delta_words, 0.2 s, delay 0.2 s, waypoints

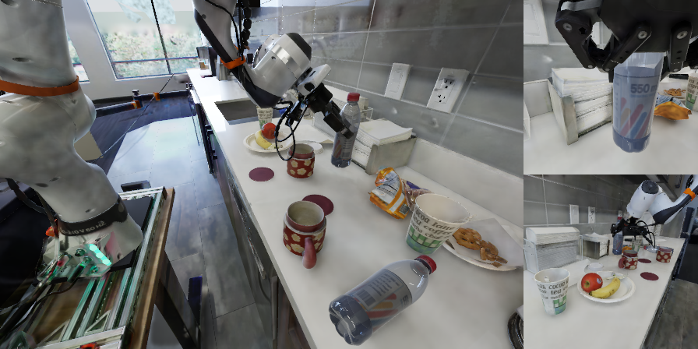R 258 254 603, 71 67 -22, -29 0 -96, 64. Camera 412, -2 56 83, 100 4 0

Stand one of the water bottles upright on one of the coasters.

R right 2 up 1 away 1 tipaway 0 close 40
